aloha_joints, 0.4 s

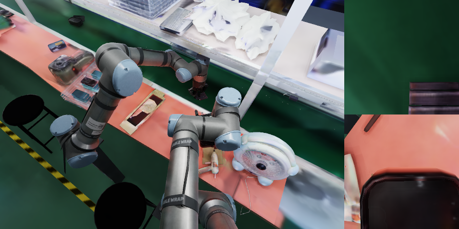R joints -65 -63 -132 -75 90 -103, 315 -304 182, 0 0 -100, 78 62 0, 69. L joints -110 -135 -76 -59 90 -75, 643 -76 7, 0 0 -100, 81 -59 0, 27. Camera -85 -344 944, 46 29 -84, 53 -85 -1
[-1.922, -2.352, -1.326, -1.035, 1.570, -1.303, 0.31, -1.130, -1.100, -2.305, -1.308, 1.568, -1.806, 0.79]

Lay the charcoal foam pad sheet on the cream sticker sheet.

[-1.922, -2.355, -1.334, -1.026, 1.570, -1.302, 0.32, -1.130, -1.100, -2.305, -1.308, 1.568, -1.806, 0.34]
